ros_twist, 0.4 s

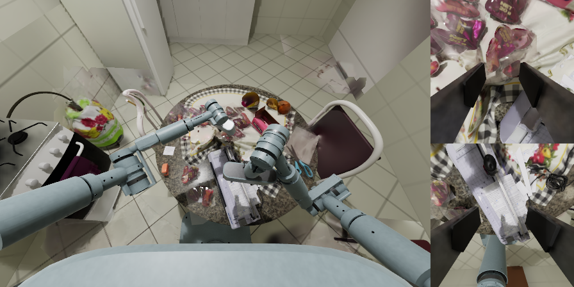R 337 -108 203, 14 -3 -99, -14 -99 1, 73. L 652 -60 88, 24 -24 -94, -60 -80 5, 53. Base. Head 0 60. Camera 173 -1 792, 50 0 -87, 0 -100 0

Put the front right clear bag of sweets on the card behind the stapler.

right_twist: {linear: {x: 0.000, y: 0.000, z: 0.000}, angular: {x: 0.00, y: 0.00, z: 0.00}}
right_gripper: {position: 0.072}
left_twist: {linear: {x: 0.057, y: 0.002, z: -0.044}, angular: {x: -0.02, y: -0.04, z: 0.10}}
left_gripper: {position: 0.052}
cmd_vel: {linear: {x: 0.000, y: 0.000}, angular: {z: 0.000}}
head: {pan: 0.00, tilt: 0.00}
